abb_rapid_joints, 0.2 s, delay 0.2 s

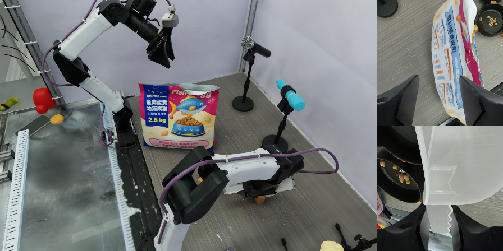R joints 8 105 80 -58 -19 23, 321 -186 104, 8 35 -93, -22 -91 -36, 26. L joints 0 60 92 -73 26 20, 220 243 363, 68 -44 -59, -53 -85 1, 50. Camera 8 -529 843, 24 65 -72, 94 -34 0
T_ROB_R: MoveAbsJ [7.8,104.5,79.9,-57.7,-19.1,22.8], vmax, fine, tool0;
T_ROB_R: g_MoveTo 26.0;
T_ROB_L: MoveAbsJ [0.4,60.0,92.4,-73.0,26.0,20.1], vmax, fine, tool0;
T_ROB_L: g_MoveTo 49.9;

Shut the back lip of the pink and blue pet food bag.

T_ROB_R: MoveAbsJ [5.4,109.6,83.7,-62.4,-4.8,10.7], vmax, fine, tool0;
T_ROB_R: g_MoveTo 0.0;
T_ROB_L: MoveAbsJ [0.4,60.0,92.4,-72.7,26.0,20.0], vmax, fine, tool0;
T_ROB_L: g_MoveTo 50.4;
